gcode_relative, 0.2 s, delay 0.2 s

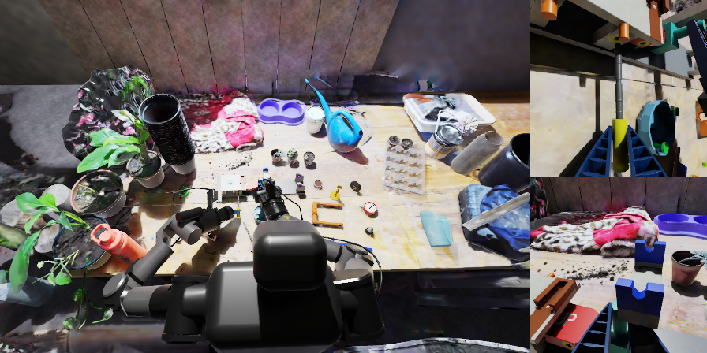R 522 20 78, 92 31 -25, 31 -95 -3, 14. L 393 128 40, 51 -60 -62, 1 -71 70, 14. Camera -89 27 1154, 51 -2 -86, -3 -100 1

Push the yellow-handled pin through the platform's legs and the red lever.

T1 G91 G1 X-0.5 Y5.7 Z1.1 A0.0 B0.0 C0.0 S0.0
T2 G91 G1 X0.0 Y0.0 Z0.0 A0.0 B0.0 C0.0 S0.0
